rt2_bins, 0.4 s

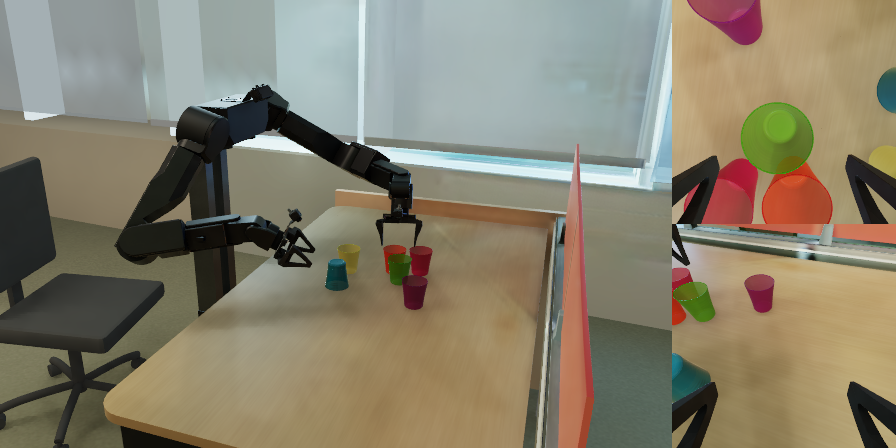R 340 -235 180, 85 25 -47, 29 -96 0, 99. L 524 63 133, 8 -36 -93, -98 -18 -1, 99. Camera 935 -1673 843, -32 88 -34, 94 34 0

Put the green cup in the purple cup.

0 128 128 128 128 128 128 1 129 128 117 129 129 124 2
